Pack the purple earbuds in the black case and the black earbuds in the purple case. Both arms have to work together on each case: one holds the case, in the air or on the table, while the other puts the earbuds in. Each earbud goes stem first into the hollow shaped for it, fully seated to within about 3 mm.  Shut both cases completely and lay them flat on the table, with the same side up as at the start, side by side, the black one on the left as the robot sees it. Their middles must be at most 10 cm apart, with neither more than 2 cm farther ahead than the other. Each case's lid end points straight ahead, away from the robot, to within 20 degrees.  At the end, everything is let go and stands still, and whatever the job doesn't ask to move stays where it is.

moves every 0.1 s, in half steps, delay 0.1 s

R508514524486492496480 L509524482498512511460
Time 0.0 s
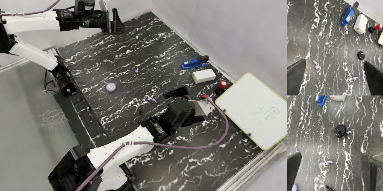C557 R541658346554536576553556436090 L480646435586534538551441438091

R518528550474486493480 L520546463495522518460
R520526549475486491485 L518546464495522518465
R524518561470480483500 L523552453496530521493
R529510562468478476500 L526550450497534522500
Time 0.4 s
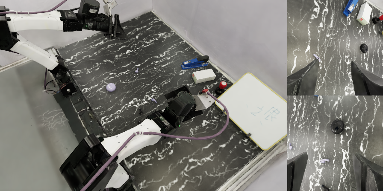C557 R542665352548545575555552434070 L482653432585542531552442437048

R529498555472482477500 L523536458499530516500
R526514560469478478500 L526540453498534518500
R522528555465476477500 L530534450496536517500
R522520547470480480500 L529520459500532512500
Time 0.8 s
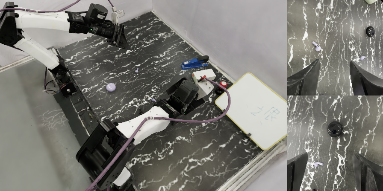C557 R545669360543553574565539434070 L484663425583554517550445433046

R517528554468476479500 L531530453497536515500
R514534555468474479500 L528534449496536514500
R515524550473476480500 L528524456498532511500
R512534555470474480500 L529532452494534513500
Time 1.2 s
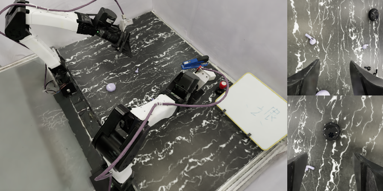C557 R546676369537561570574526438070 L488671419578562503545447428046

R508540550469474482500 L529534452494536513500
R509530549472476481500 L530526458495532508500
R507532545475476484500 L521514468497526505500
R506528535477478485500 L510496480500516500500
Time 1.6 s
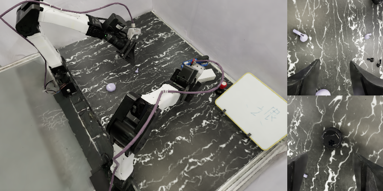C557 R546683376532569565582514445070 L490679413572569490540447425046

R509522534481480485500 L511480490502510494500
R508516532483482486500 L512478493502508494500
R506514523489486488500 L510480495502508494500
R506510516492490490500 L510480495502508494500
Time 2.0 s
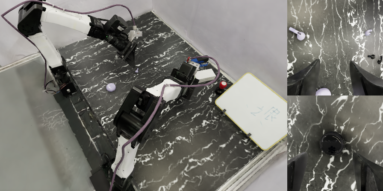C557 R546689380529573561587506451070 L490680411571569487538447424046

R507508512495494490500 L509484497503506495500
R508508513497494491500 L507490497
R507508514498494492500 L502496497
R506510516498494492500
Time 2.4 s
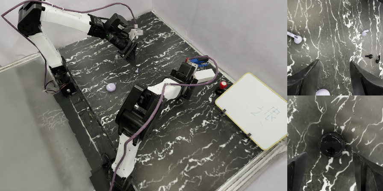C557 R546692380528575559588504453070 L492677411572568486535447423046

R508506517500496493500
R508500517501496491500
R508494517503496492500
R508490517504496491500
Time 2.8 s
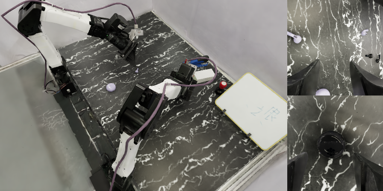C557 R546695380528576558588504453070 L492677411572568486535447422046

R508490517504496491500
R509490515504496491500
R507492514503496492500
R506494509
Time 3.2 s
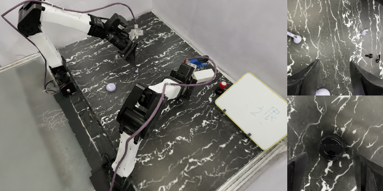C557 R546694381529575559589502454070 L492677411572568486535447422046

R506494506
R504494505
R504492505
R502492504
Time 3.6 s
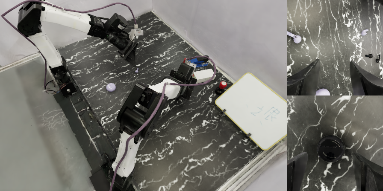C557 R547694382529575560589500455070 L492677411572568486535447422046

R501496503
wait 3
R499514502
R499524502
R499528502
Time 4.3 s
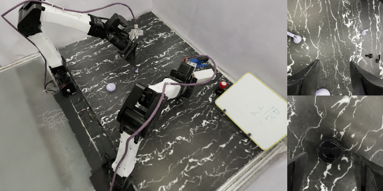C557 R547694383530574560589500455070 L492677411572568486535447422046

R497532498
R495530497
R494532494
R492532490
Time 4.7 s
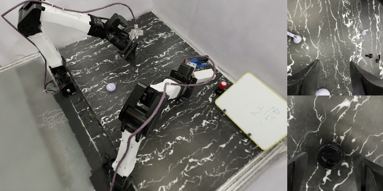C557 R548696384530573561590500456070 L492677411572568486535447422046

R490538486498502503500
R489540483
R489540483
R490534486
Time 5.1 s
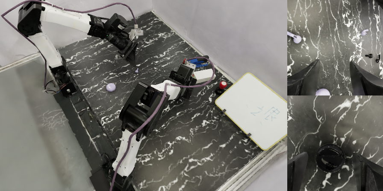C557 R548698384531572562590500456070 L492677411572568486535447422046

R490528486
R490524486
R490524486
R489524483495502504500
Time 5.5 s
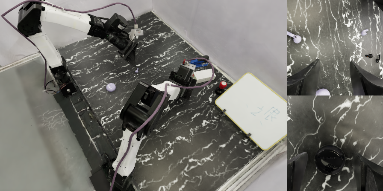C557 R548698385531572562590500456070 L492677411572568486535447422046

R489524483495502504500
R489522483495502504500
R494514491
R498504496
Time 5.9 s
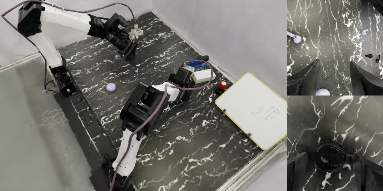C557 R547701383530573561590500455070 L492677411572568486535447422046

hold
hold
R500500500500500500460
R500500500500500500460
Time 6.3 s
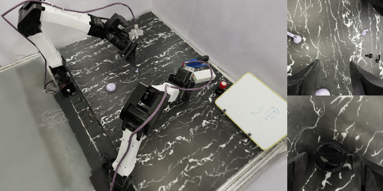C557 R547702383530574560589500455064 L492677411572568486535447422046

R500498500500500500460
R500498500500500500460
R500500500500500500460
R500500500500500500460
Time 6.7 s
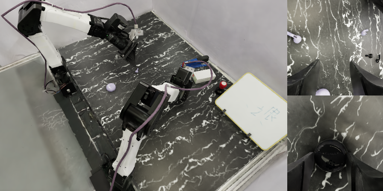C557 R547702383530574560589500455049 L492677411572568486535447422046

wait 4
R500478500
R500458500
R500430500
R500400500
R501392503
R485386509509496497490 L519492481499516497460
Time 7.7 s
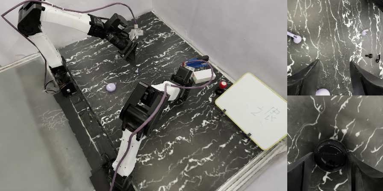C557 R546699382529576558589500455049 L492677411572568486535447422046

R463396509512492496490 L540484461499532494460
R442428508518488495490 L563480451500546493467
R434454507523486494490 L569490445499556494500
R432476498528488490490 L563500443497560498500
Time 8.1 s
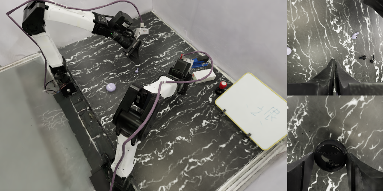C557 R542689383529573562591500458049 L500673407573565478523446419000

R441476507536488488490 L557504442497562498500
R443462511544488483490 L554504440495562497500
R444444516554488480490 L551502436496564495500
R442432515557488478490 L546506432495562492500
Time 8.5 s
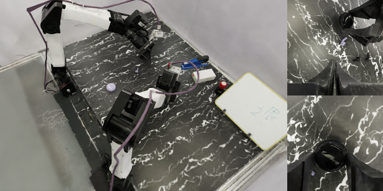C557 R529695378527568568593501463049 L513670401568562460500446416000

R441426514560486477490 L543510430495562490500
R459420523554488480490 L523520424495554490500
R476418530547492483490 L506524425494544491500
R491416535540494486490 L493524431495536492500
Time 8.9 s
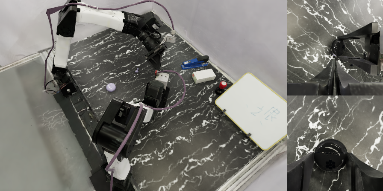C557 R519695376526554580595501469049 L522670392560558445476447419000

R495424530534494489490 L494518443494528494500
R496438521524496492490 L496524459496520495500
R499450516519496493490 L497530472495514497500
R498456513515496495490 L495532478497510498500
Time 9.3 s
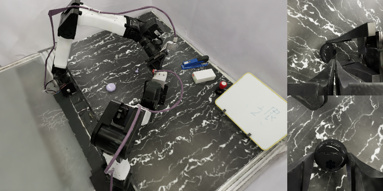C557 R518690378527544586595500470049 L522670384555556438466447422000

R500460512512498496490 L492532483496508499500
R499462509512498496490 L488538482496508502500
R499466509511498498490 L486538481496506502500
R499474509508498498490 L487538480496506502500
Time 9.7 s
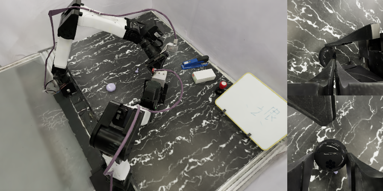C557 R518687379527541587595500470049 L522672382556555438464448423000

R499490504 L487538480495506504500
L488530485496504502500
L489524491496504502500
L490524493497504505500
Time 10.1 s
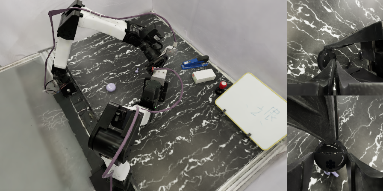C557 R518684380526538589596501471049 L522674380555554437463448423000

L490520493497504505500
L490520493497502505500
L490520493497502505500
L492520495497502505500
L492516495497502505500
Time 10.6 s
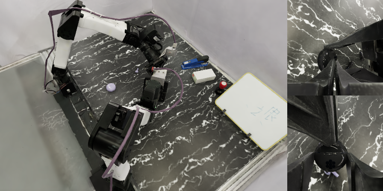C557 R518684380526538589596501471049 L521675380555554437463448423000

L495510497
L497508498
L497508498
L498506499
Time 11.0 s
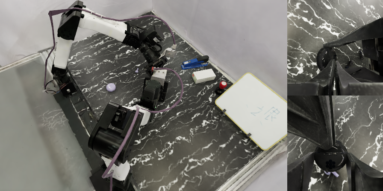C557 R518684380526538589596501471049 L520676379554555436463446424000

hold
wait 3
L503508502504500498500
L507518504508502498500
L505526508508502498500
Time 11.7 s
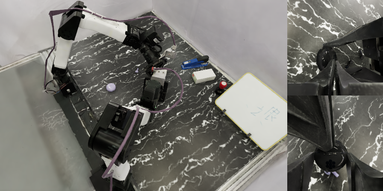C557 R518684380526538589596501471049 L520677379553554435463446424000

L503532509508500498500
L502532511507500497500
L503530514508500495500
L505532515508500495500
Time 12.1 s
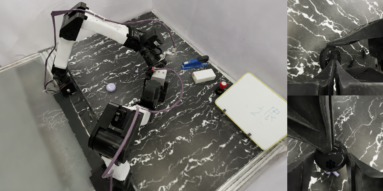C557 R518685380526539588596501471049 L520681379552555435463446424000

R501494503 L502534516508500495500
R501490506 L502536516507500497500
R503486507507500497490 L502538518507500497500
R503482509508500495490 L503538521507500500500
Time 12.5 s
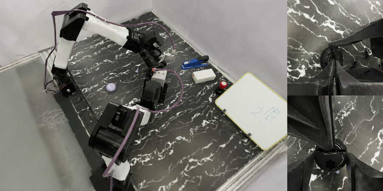C557 R518687379526542587596501471049 L520683379553554435462447425000

R503480509508500495490 L501540524508500503500
R502480508508498495490 L500534526508498503500
R502478508509498497490 L499530528508496505500
R501478510509498497490 L500518526510496507500
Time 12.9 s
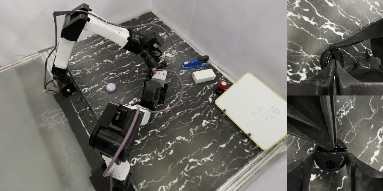C557 R518688379527542587595501470049 L521683379553552433459447426000

R501478510509498497490 L501506527510496507500
R499480509508498498490 L503494528510496507500
R500482507507498497490 L504486531510496507500
R499490502 L505484539509496508500
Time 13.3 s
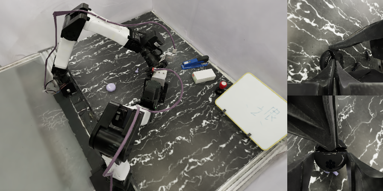C557 R518686380527539588596501470049 L522681379553552433459447426000

L506484549507494507500
R497506493 L505492547508494505500
R497514491493500503490 L502500542507494504500
R499518490491502503490 L499504531508496503500
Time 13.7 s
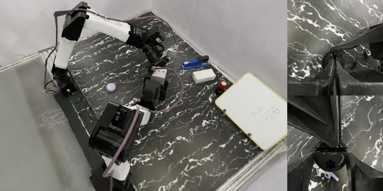C557 R518683381526535590596501472049 L523678382553553434460447425000

R499520490491502503490 L499504523508498503500
R499520490491502503490 L501502520508498503500
R499520490491502503490 L503500521506498502500
R499522490491502503490 L504496519506496499500
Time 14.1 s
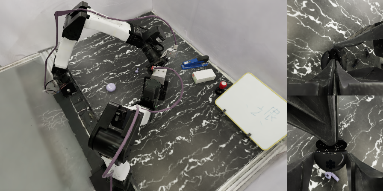C557 R518682381526535590596501472049 L522679383552555434461447425000

R498518492493502503490 L505494518504496498500
R499512494 L505494510
R499506497 L502494504
R501504498 L503492499
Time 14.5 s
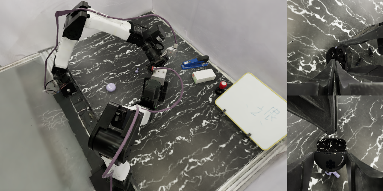C557 R518684380525538589596501472049 L522680386552557436463448423000

R501504498 L501492498
R501504498 L502492497
L502492497
L501494498
L501494498
L501494498
L501494498
L501494498
L501494498
L501494498
L501494498
L501494498
L501494498
L501494498
L505482510
L508468524
R514494475506498502490 L505452525505510489534
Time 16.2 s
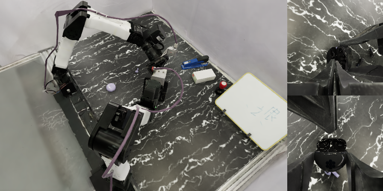C557 R518684380526538589596501472049 L523679386553556437462449423000

R527488451511498505490 L495448523508520481534
R526488431516492508490 L476488496511532479529
R524476427525488509490 L464518472515538477500
R505462437531482508490 L458534454517540470500
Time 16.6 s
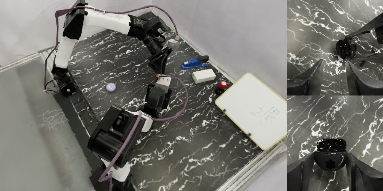C557 R522687371526538589595505469049 L525672390555553436453457423034

R492462442532476506490 L453550443516540468500
R483460449532476506490 L461550439515540462500
R483456453533476505490 L469544437517540456500
R481458459531476504490 L477542440516540453500
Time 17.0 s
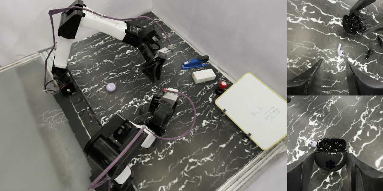C557 R524686360521529593596514474049 L519680384551553432437469429034

R481458464528478504490 L482542443513538454500
R482462476521480501490 L489530455510530463500
R482466484517482499490 L491528458507526467500
R484470487514484500490 L494526462507522471500
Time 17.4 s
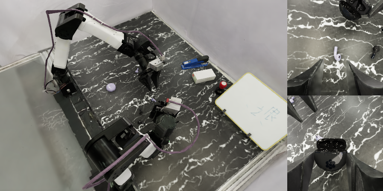C557 R523683354515520597596520481049 L517686378550549428423486437034

R485478486512488500490 L489532462505522474500
R489484488509492501490 L486526467504518483500
R490488493506492499490 L488530475501514491500
R491488496503494499490 L488534482499510497500
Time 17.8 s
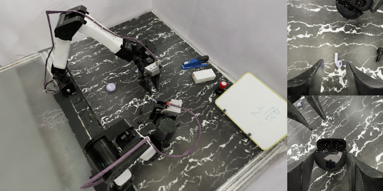C557 R522681353512515598597521485049 L517688374551545426418498442034

R495492497 L485542486499508502500
R495492497 L481552485499508504500
R495496497 L478558486498508506500
R497498498 L478564486499508509500
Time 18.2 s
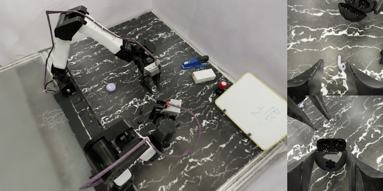C557 R522679353511513599597520487049 L519687374552543426418503443034

R497502498 L477566485498508511500
R498506499 L475560486498506511500
R498506499 L475554486498506511500
L475550486498506511500
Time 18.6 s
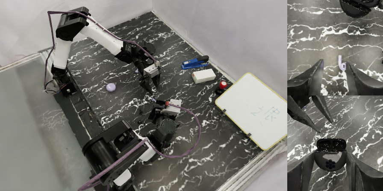C557 R521679352509513599597521488049 L518689374553542426418503443034

L478546486498506511500
L477546485498506513500
L477544487498506513500
L482530491499504509500
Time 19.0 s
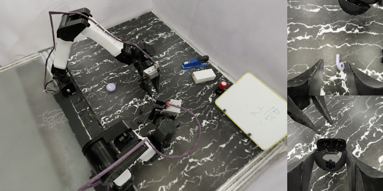C557 R521680352509514599597521488049 L517692373551543425417502444034

L489514495499504504500
L494504498
hold
hold
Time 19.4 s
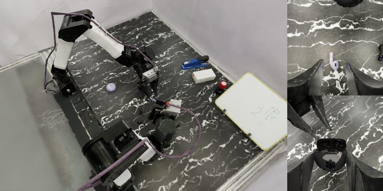C557 R521680352509514599597521488049 L515695372549544424416499446034

hold
L502508501499500502494
L502516501499500502494
L503514502
